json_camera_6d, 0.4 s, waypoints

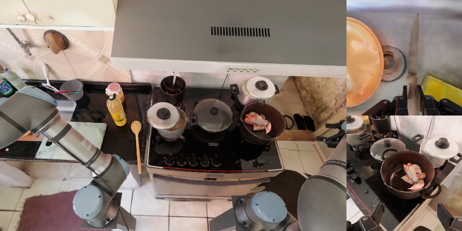R 632 69 842, -51 -5 86, 72 -57 39, 88. L -848 70 1250, -4 40 92, 100 -3 5, 19. Camera 1062, 2 -55 -83
{"right": {"position": [0.632, 0.069, 0.842], "rotation": [-0.470, -0.822, -0.321, 0.723, -0.567, 0.394], "gripper": 0.088}, "left": {"position": [-0.848, 0.070, 1.250], "rotation": [-0.047, -0.915, 0.400, 0.998, -0.028, 0.052], "gripper": 0.019}}

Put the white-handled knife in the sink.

{"right": {"position": [0.631, 0.070, 0.842], "rotation": [-0.463, -0.828, -0.317, 0.733, -0.559, 0.388], "gripper": 0.088}, "left": {"position": [-0.858, 0.077, 1.271], "rotation": [-0.059, -0.916, 0.396, 0.998, -0.040, 0.055], "gripper": 0.000}}
